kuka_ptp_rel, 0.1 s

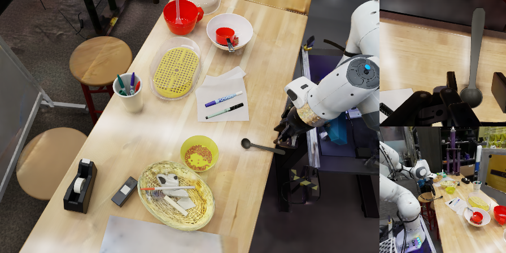R joints 6 -38 48 -162 24 139 39, 271 259 88, 22 -5 -97, 13 99 -2, 40. Camera 521 647 872, 2 -45 -89, -100 -7 1

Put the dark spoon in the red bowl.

PTP_REL {A1 -1.54, A2 1.71, A3 1.56, A4 0.02, A5 -0.34, A6 1.88, A7 0.35}
GRIP(40.0)
